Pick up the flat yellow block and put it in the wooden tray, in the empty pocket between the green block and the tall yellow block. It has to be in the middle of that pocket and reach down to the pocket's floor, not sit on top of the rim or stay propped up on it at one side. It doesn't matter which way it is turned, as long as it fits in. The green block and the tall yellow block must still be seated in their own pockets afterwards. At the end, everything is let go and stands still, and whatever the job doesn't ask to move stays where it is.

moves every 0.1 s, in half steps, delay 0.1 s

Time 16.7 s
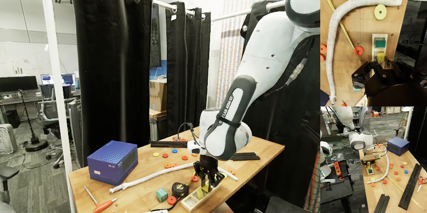C515 R547630392499600502564502423026e589472341

R491514509
R490514508
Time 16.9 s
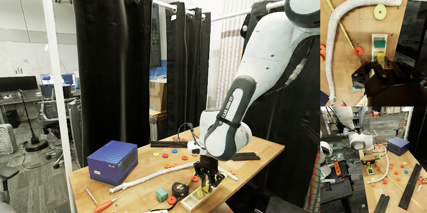C515 R548630392499600502564502423026e589472341

R491514509
R491514509
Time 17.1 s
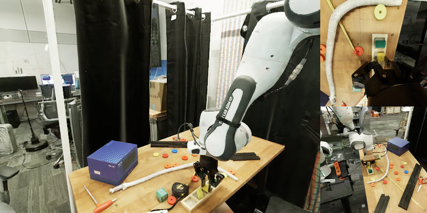C515 R547631392500600502564502423026e589473342

R493510506
R496506505
